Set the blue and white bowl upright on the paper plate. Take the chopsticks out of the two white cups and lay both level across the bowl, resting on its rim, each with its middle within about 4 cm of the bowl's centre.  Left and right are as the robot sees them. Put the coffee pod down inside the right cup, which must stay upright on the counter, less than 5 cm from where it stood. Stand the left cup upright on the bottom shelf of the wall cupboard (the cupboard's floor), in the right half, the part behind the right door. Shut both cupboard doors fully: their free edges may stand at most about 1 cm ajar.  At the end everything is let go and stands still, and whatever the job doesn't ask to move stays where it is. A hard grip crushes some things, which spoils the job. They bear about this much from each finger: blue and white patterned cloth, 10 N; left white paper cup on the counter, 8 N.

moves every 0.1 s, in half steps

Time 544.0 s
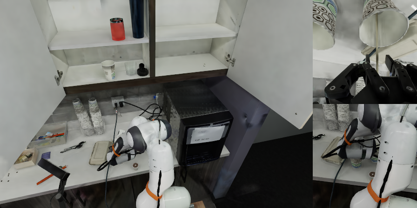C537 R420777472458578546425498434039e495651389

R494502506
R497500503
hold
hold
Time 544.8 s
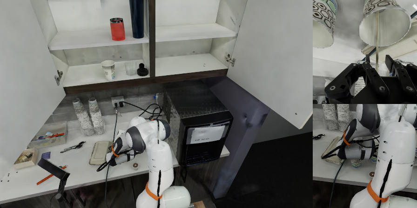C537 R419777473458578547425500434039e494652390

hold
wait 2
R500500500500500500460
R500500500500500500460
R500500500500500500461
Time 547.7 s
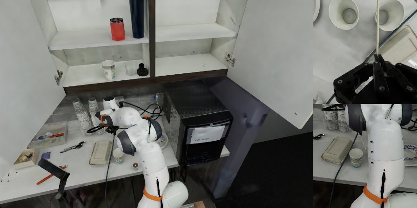C537 R421759487497600500432498427004e484656390

R607502558486494474495
R614504557488494476495
R597502545490496479495
R597502545492498480495
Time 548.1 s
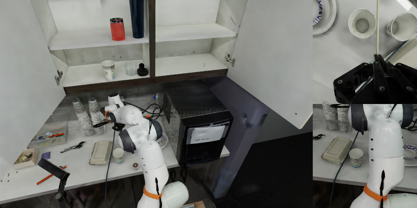C537 R433761493505600494435498424004e484661396

R601502547493498482495
R611504548493498482495
R598502544495498483495
R603504542496500484495
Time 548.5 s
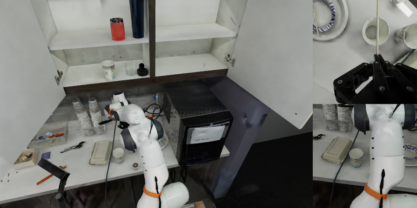C537 R443762498508599491436499423004e486663399

R605504543496500484495
R614506545496500484495
R600502540496500484495
R603506540495500486495
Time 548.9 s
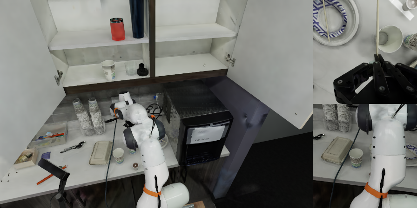C537 R454764504511599490437499422004e488666402

R606510540495500486495
R614514543495500486495
R600510537496500484495
R601518535496500484495
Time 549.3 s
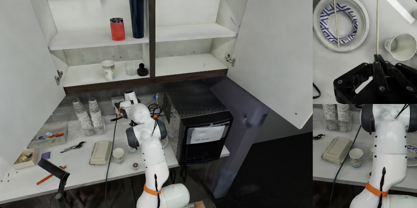C537 R464767508513599489438499422004e490669406

R603522534493500484495
R610530535492500483495
R597522531493500484495
R593536530493500484495
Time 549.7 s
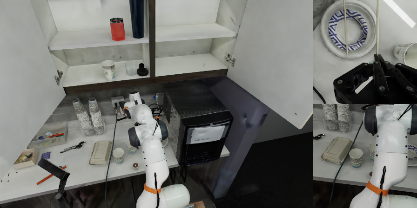C537 R473771512515598487439499421004e492673409

R590546527493500484495
R593556524493498482495
R582544521493500482495
R578552517493500482495
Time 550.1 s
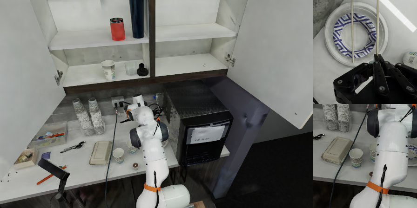C537 R481780514519597484440499420004e493679413

R573558515492500483495
R573562512492498483495
R569554511493498484495
R563548511495500486495
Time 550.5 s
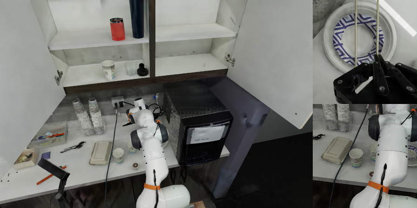C537 R486791515522596482441498419004e493687416

R555538511497500486495
R551530512499500487495
R548524512499500487495
R545512515500502489495
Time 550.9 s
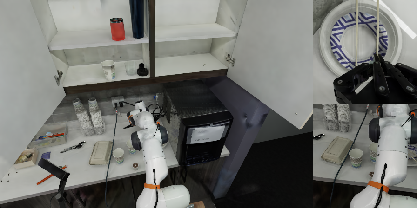C537 R488798515524595480442497419004e493692418

R545510515500502489495
R544508513502502490495
R542510512502502490495
R541512510502502490495
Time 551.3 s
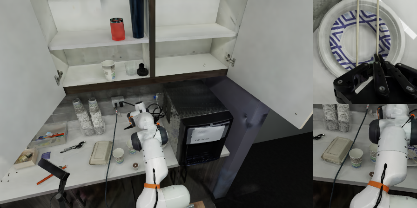C537 R488800515524595480442497419004e493694419

R541512510502502490495
R542512512502502490495
R542506512502502490495
R541500513502502490495
